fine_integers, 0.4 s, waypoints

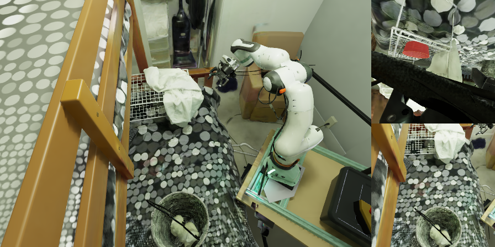R 624 -207 305, 34 77 -54, -94 28 -20, 88. Camera 199 706 1279, 32 -45 -83, -81 -58 0
62356,-20700,30501,-14018,16762,5343,8780

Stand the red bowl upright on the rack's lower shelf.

62806,-20706,30640,-13935,16704,5270,8768
